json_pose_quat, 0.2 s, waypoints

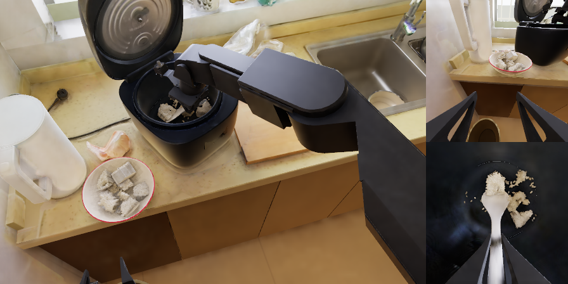R 643 -15 147, 12 7 -99, 67 -74 3, 16. L 307 253 89, 97 7 -24, 7 -100 0, 70. Camera 113 71 773, 54 -15 -83, -27 -96 0
{"right": {"position": [0.643, -0.015, 0.147], "rotation": [0.010, -0.931, -0.360, -0.067], "gripper": 0.016}, "left": {"position": [0.307, 0.253, 0.089], "rotation": [0.023, -0.787, -0.026, -0.616], "gripper": 0.070}}

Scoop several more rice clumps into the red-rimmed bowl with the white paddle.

{"right": {"position": [0.644, -0.011, 0.133], "rotation": [0.033, -0.927, -0.362, -0.094], "gripper": 0.000}, "left": {"rotation": [0.023, -0.787, -0.027, -0.616]}}
